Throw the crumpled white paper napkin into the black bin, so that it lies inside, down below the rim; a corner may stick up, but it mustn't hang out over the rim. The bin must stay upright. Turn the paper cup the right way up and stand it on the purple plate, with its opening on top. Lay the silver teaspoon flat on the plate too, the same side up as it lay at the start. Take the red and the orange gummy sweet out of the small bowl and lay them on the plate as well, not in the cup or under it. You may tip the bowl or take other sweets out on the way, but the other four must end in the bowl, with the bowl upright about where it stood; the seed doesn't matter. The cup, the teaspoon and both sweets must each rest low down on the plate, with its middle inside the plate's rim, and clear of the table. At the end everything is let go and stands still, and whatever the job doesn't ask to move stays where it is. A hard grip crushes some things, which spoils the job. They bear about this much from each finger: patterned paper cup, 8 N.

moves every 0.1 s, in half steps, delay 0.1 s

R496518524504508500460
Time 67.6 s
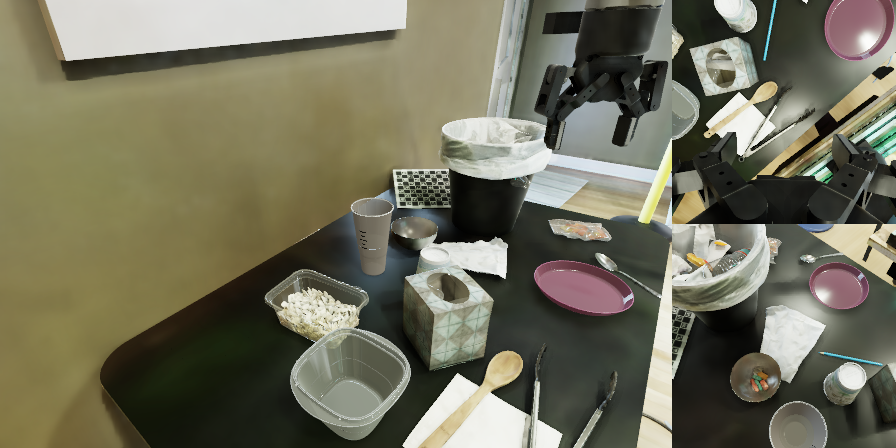C528 R583547379499600497600501508085

R493534546506514503460
R485568591512530505460
R481600627517542506490
R476626658521552508460
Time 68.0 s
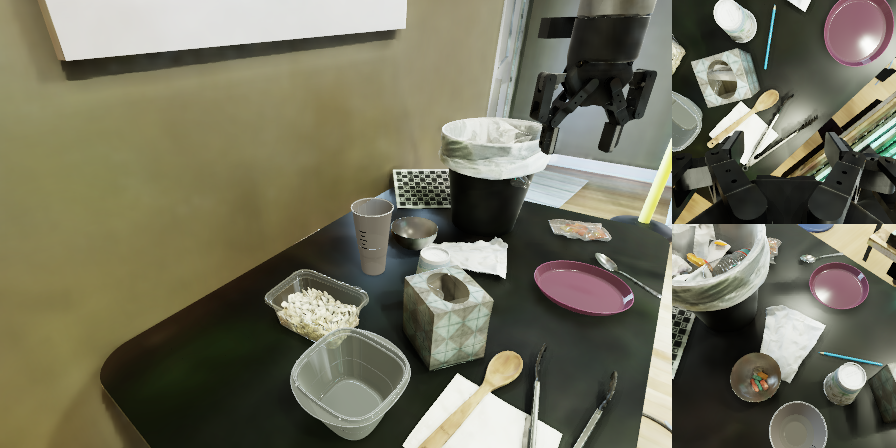C528 R582551386498600501600502500059

R474642680525560509469
R472652692527564509482
R472658696527566511483
R472660698527566511493
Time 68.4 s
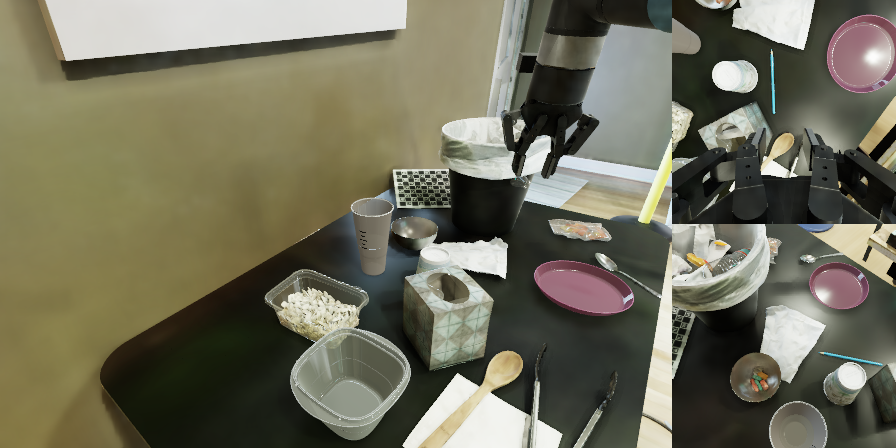C528 R578565405496599512598506479032

R472662698527566511500
R464662695530564505500
R458662691530562501500
R446656673531556491500
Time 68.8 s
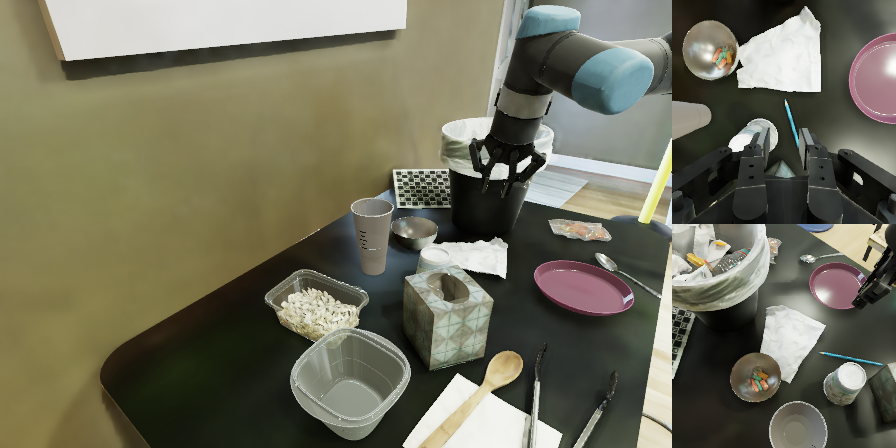C528 R574586432498596526587515452028

R434648658532550483500
R419638641533544473500
R409632627534538465500
R413612602530530465500
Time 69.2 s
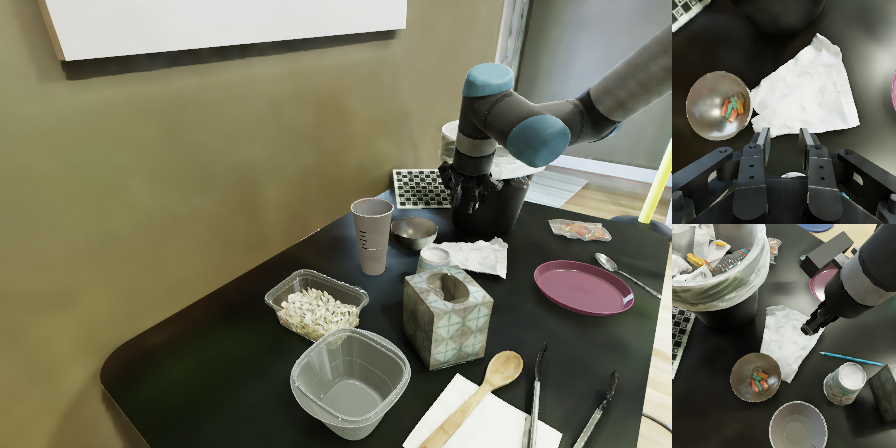C528 R567600450509593537578516439028

R421594582526524466500
R442566552519516476500
R463544532512510485500
R480526516507506493500
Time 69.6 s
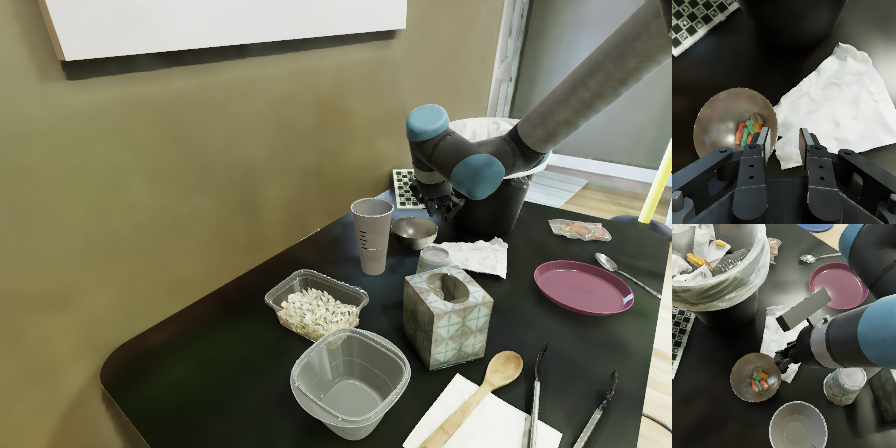C528 R558612461526586545572514432028

R491516505
R496510502
R498506500
R500504498
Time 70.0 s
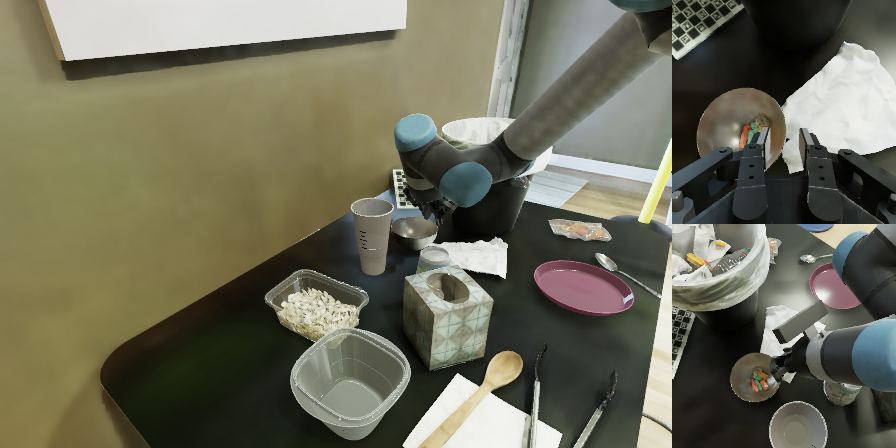C528 R556614462528584546571514431028

hold
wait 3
R504522504
R505542511
R509558515
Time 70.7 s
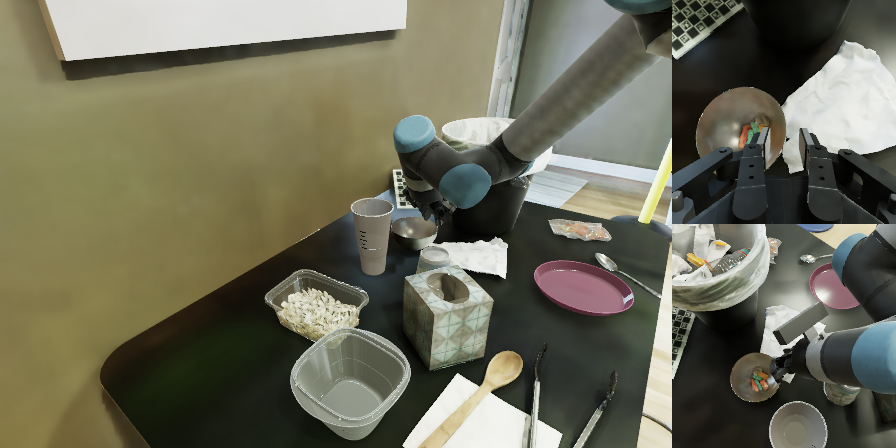C528 R556615462528584546571514431028

R512570519
R514568524
R513562526
R513554526
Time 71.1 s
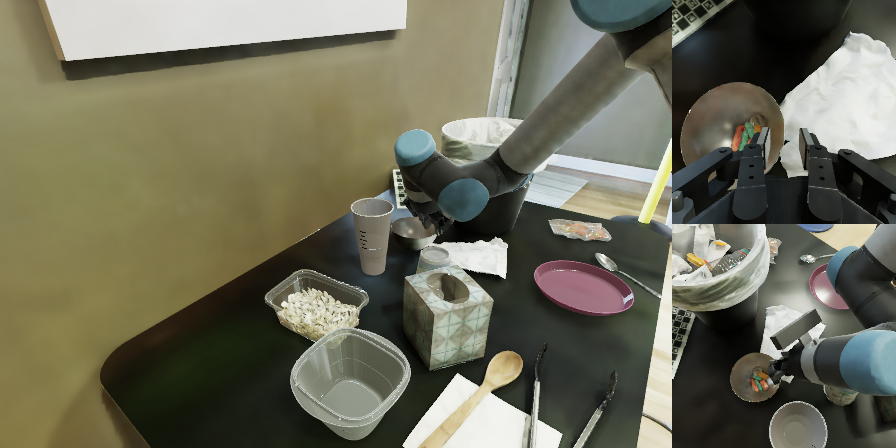C528 R557622464529584546571513431028

R514548524
R510536519500500500472
R509524515500500500472
R505514511500500500472
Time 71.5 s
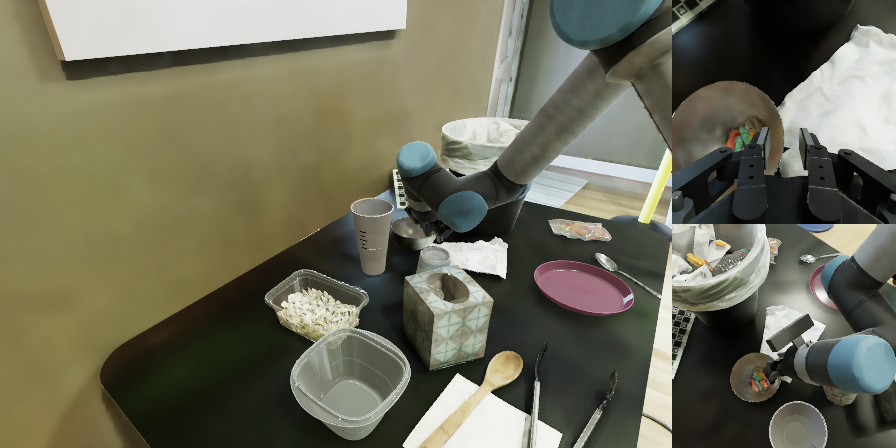C528 R559629466529584546572513431028

R503506506
R501502506500500500485
R502500504500500500494
R502500504500500500494
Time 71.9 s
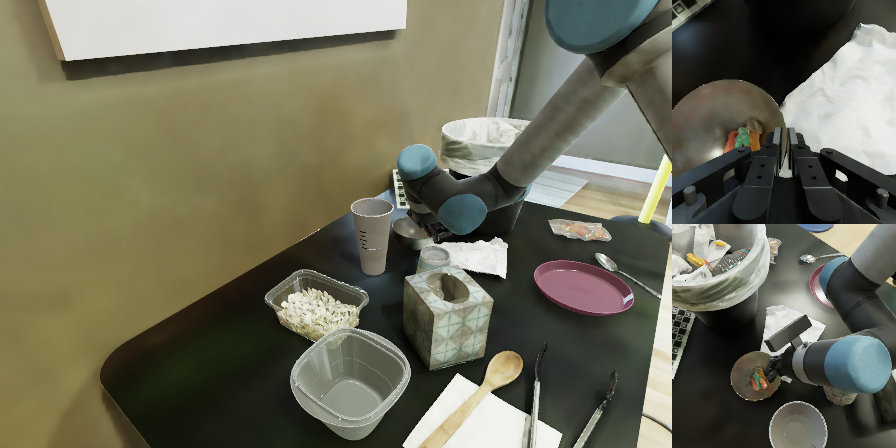C528 R559629467529584546572513431006

R500500502500500500494
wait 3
R504478496
R507454493
R518432484500502500494
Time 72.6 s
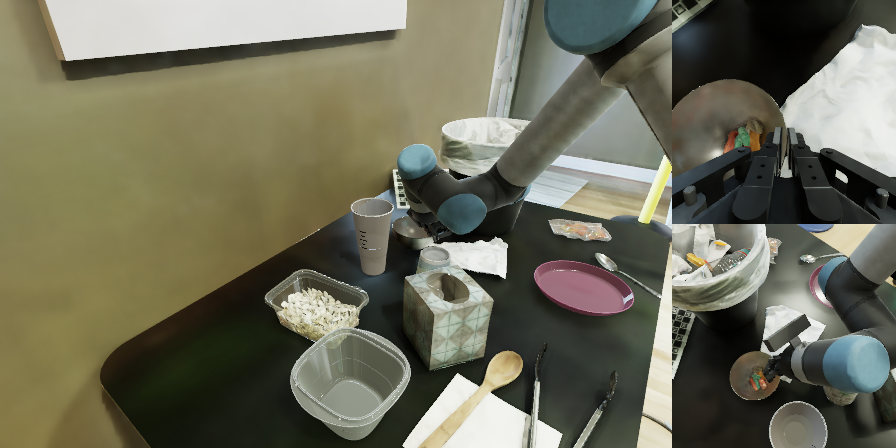C528 R559629467529584546572513431006

R527414475500506500494
R556412443500520500494
R585418416500534500494
R614428387498550500494
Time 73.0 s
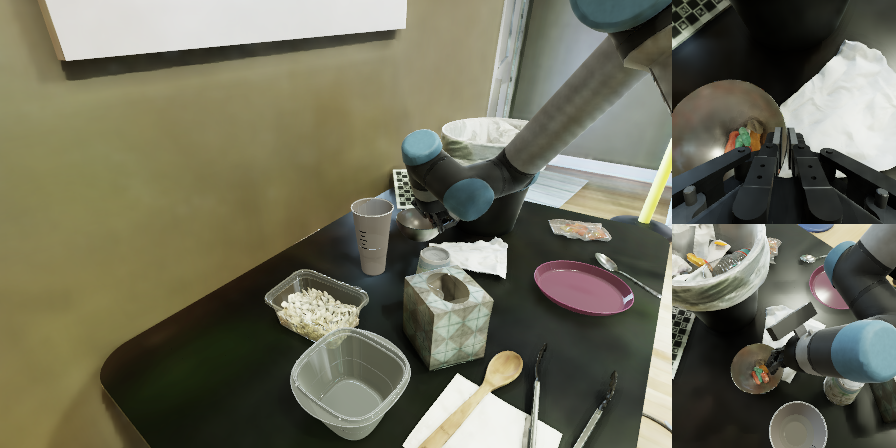C528 R563620463531584544568513428006

R635438363496562500494
R640450345488572503494
R637458335481580506494
R627468324469588511494
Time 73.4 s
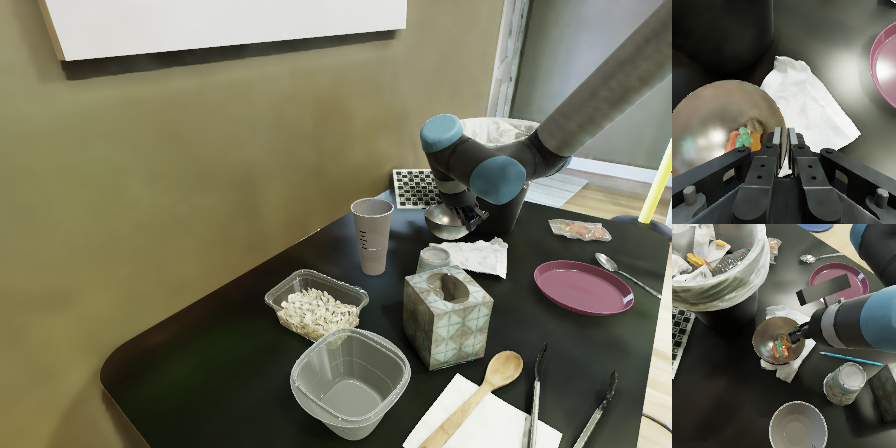C528 R576614450539585534551511415006

R615476317458594516494
R604482310450600519494
R596486307443604522494
R590486306441604524494
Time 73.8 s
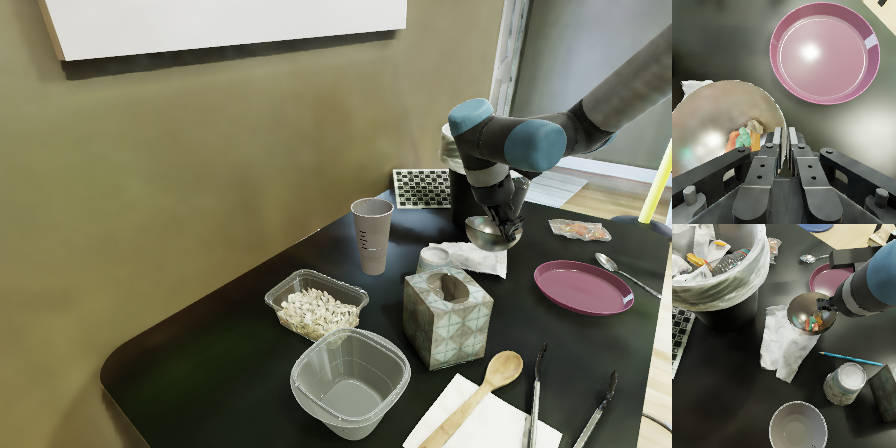C528 R592611426540592500510496401006

R586486308439606526494
R581484356428584539494
R576480405418562554494
R570480461412538571494
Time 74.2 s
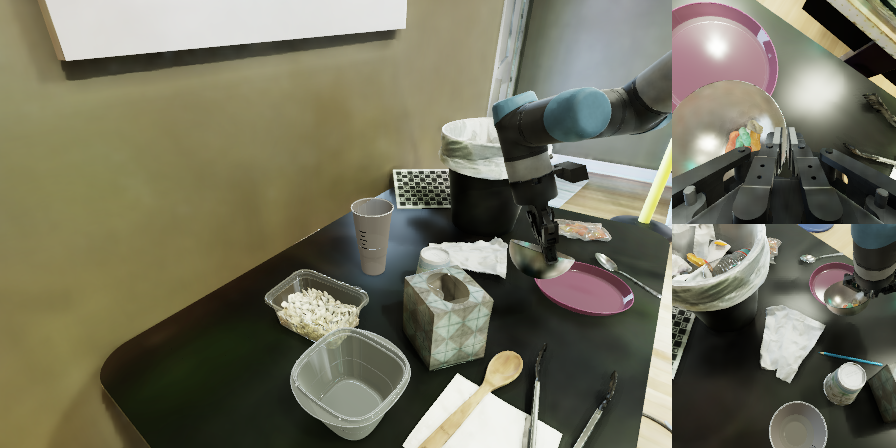C528 R603610406521590462474467409006

R568480503409522587494
R567486531410512595494
R568492545411508599494
R562496547422506591494
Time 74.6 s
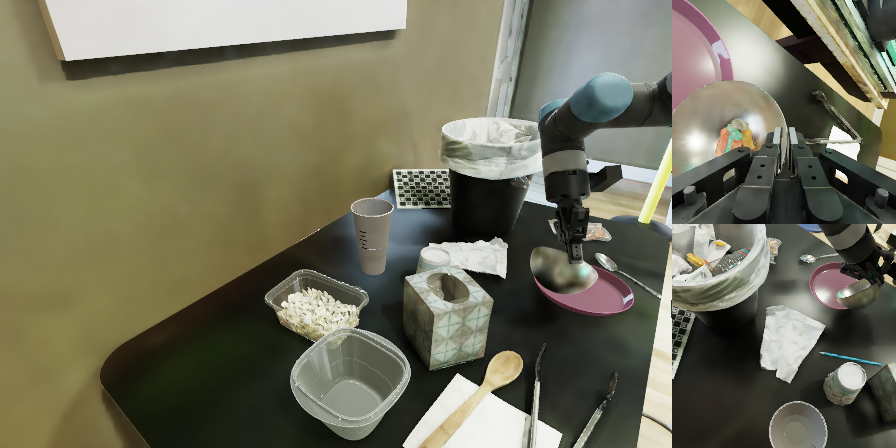C528 R610609406492573433482432428006

R556500546431504581494
R550502541441504570494
R548504539445502563494
R541506532456502552494
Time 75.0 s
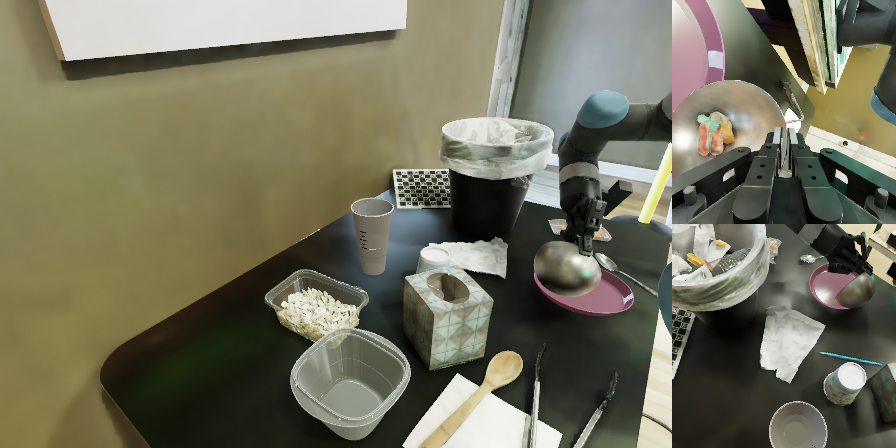C528 R617609411470543415509412453006

R535506528463502543494
R528506523470500533494
R522506518477500528494
R520506516479500524494
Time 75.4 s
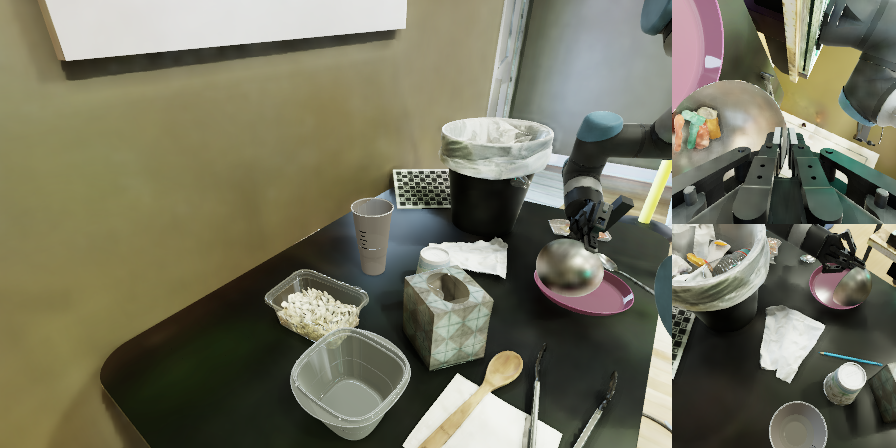C528 R622609415463522410526409467006

R518506516482500520494
R513504511486500515494
R509502507491500509494
R506502503495500506494
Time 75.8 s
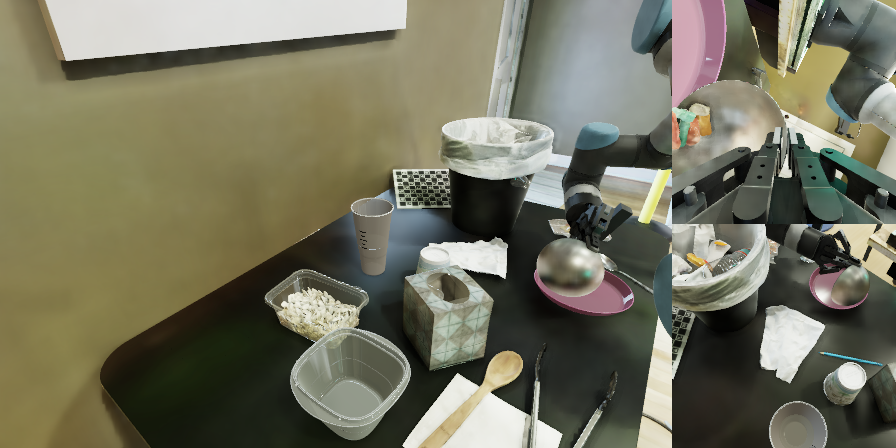C528 R624610417461512409534410474006

hold
hold
hold
hold
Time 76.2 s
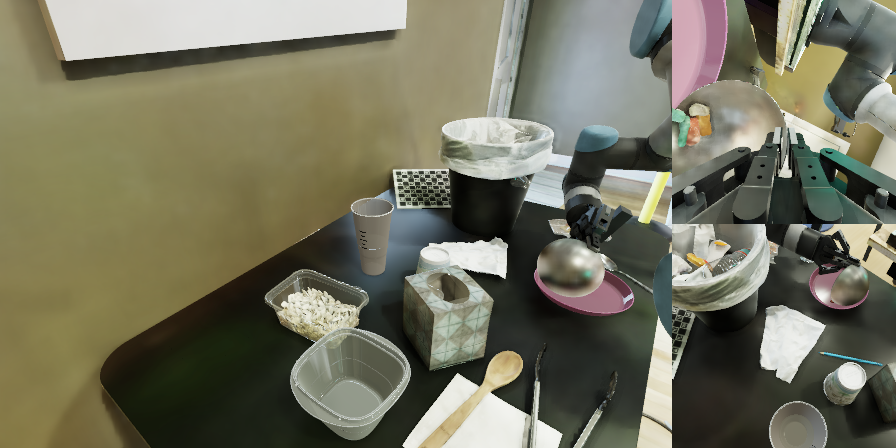C528 R624611417461510408535410475006

hold
hold
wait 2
R507498491
R516498480502500496494
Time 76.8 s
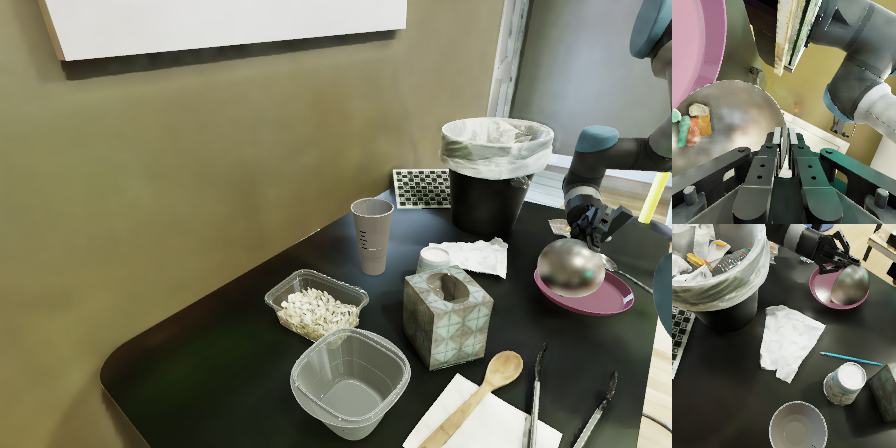C528 R624611417461510408536410475006

R527498473
R537496470505500494494
R548496481505500494494
R559496494504500496494
